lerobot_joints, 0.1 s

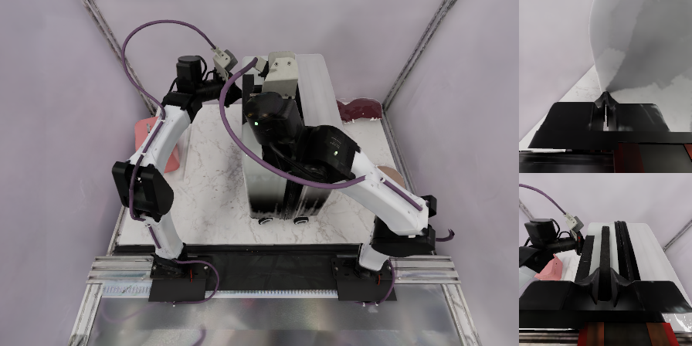R joints 67 101 132 -48 65 15, 281 2 480, 99 6 -12, 6 -100 0, 22. L joints -12 109 107 -18 40 14, 502 92 321, 57 -78 -26, -81 -59 -1, 0. Camera -113 13 856, 50 3 -87, 1 -100 -3
{"right_j1.pos": 67.3, "right_j2.pos": 101.0, "right_j3.pos": 131.8, "right_j4.pos": -48.0, "right_j5.pos": 64.6, "right_j6.pos": 14.8, "right_grip.pos": 26, "left_j1.pos": -12.3, "left_j2.pos": 108.7, "left_j3.pos": 106.8, "left_j4.pos": -18.3, "left_j5.pos": 40.0, "left_j6.pos": 14.2, "left_grip.pos": 0}

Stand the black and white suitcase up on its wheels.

{"right_j1.pos": 68.5, "right_j2.pos": 103.1, "right_j3.pos": 132.3, "right_j4.pos": -45.9, "right_j5.pos": 69.6, "right_j6.pos": 13.9, "right_grip.pos": 0, "left_j1.pos": -13.9, "left_j2.pos": 108.1, "left_j3.pos": 108.2, "left_j4.pos": -19.4, "left_j5.pos": 44.8, "left_j6.pos": 13.6, "left_grip.pos": 0}
